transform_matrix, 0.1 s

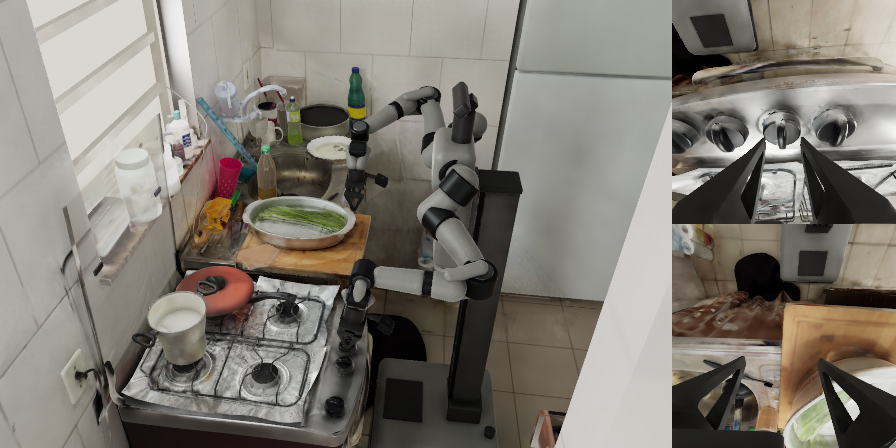R 308 -180 96, 2 -1 -100, -2 100 -1, 89. L 257 415 17, 15 0 -99, 6 100 1, 41. Camera 124 1577 1203, 12 -82 -56, -99 -14 0
right matrix: -1.000 -0.017 0.016 0.308 -0.017 1.000 -0.008 -0.180 -0.016 -0.009 -1.000 0.096; gripper: 0.089
left matrix: -0.986 0.060 0.154 0.257 0.062 0.998 0.005 0.415 -0.153 0.014 -0.988 0.017; gripper: 0.041

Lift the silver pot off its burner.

right matrix: -1.000 -0.018 0.016 0.306 -0.019 1.000 -0.009 -0.180 -0.016 -0.010 -1.000 0.095
left matrix: -0.985 0.056 0.160 0.261 0.057 0.998 0.001 0.418 -0.160 0.010 -0.987 0.050; gripper: 0.042
